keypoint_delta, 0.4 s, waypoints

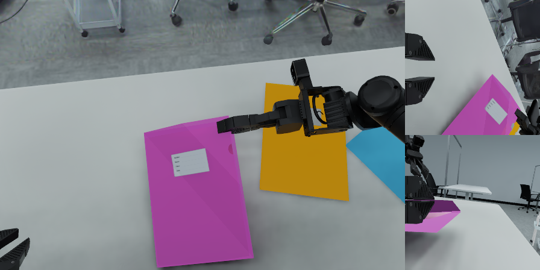R 47 640 292, -98 17 -9, 16 98 14, 1. L -352 610 39, 44 62 65, 83 0 -56, 27. Camera 770, 0 92 39, 100 0 0

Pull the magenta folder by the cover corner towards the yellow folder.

R507550506500505500499496499 L500500500503500497496500502
